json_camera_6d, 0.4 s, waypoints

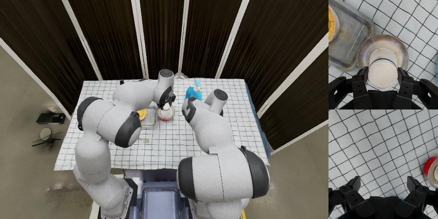R 210 79 1063, -14 45 88, -88 -46 10, 85. L 12 -22 1164, 0 50 86, 87 -42 24, 52. Camera 1114, 0 -52 -85
{"right": {"position": [0.210, 0.079, 1.063], "rotation": [-0.454, 0.764, -0.458, -0.880, -0.465, 0.098], "gripper": 0.085}, "left": {"position": [0.012, -0.022, 1.164], "rotation": [-0.488, -0.753, 0.441, 0.873, -0.423, 0.243], "gripper": 0.052}}

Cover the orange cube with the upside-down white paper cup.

{"right": {"position": [0.210, 0.079, 1.063], "rotation": [-0.455, 0.764, -0.458, -0.880, -0.464, 0.099], "gripper": 0.085}, "left": {"position": [0.011, -0.021, 1.168], "rotation": [-0.487, -0.759, 0.431, 0.873, -0.420, 0.247], "gripper": 0.080}}
